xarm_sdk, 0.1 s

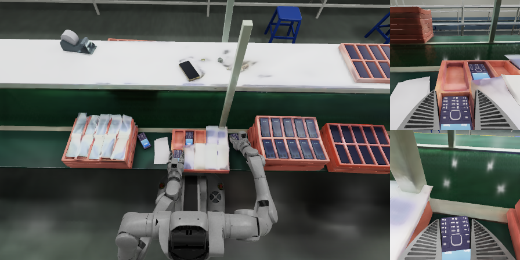R 660 -311 20, 75 14 -64, 18 -98 0, 55. L 505 95 63, 92 -2 -38, -2 -100 0, 69. Camera -105 -15 1394, 51 0 -86, 1 -100 1
right.set_servo_cartesian([660.1, -311.0, 19.9, -179.9, -50.0, 10.1])
right.set_gripper_position(388)
left.set_servo_cartesian([504.6, 94.9, 63.3, 179.7, -67.6, -0.6])
left.set_gripper_position(491)

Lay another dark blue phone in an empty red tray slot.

right.set_servo_cartesian([659.8, -312.3, 18.9, -179.9, -49.9, 10.0])
right.set_gripper_position(309)
left.set_servo_cartesian([503.8, 94.7, 61.3, 180.0, -67.5, -1.2])
left.set_gripper_position(501)
